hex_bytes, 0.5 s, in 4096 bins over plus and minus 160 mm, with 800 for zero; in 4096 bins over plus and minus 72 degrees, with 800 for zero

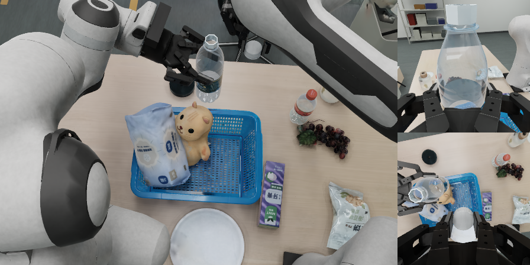R 102 543 398, 0 100 0, 97 0 -24, 29. L 25 695 444, 90 35 -25, -26 0 -96, 55. Camera 1055, 0 92 38, 100 0 0

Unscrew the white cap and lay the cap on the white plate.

4FE8BC9C57FE7FD7EDFFF76EA044EF8507FC7E0D06
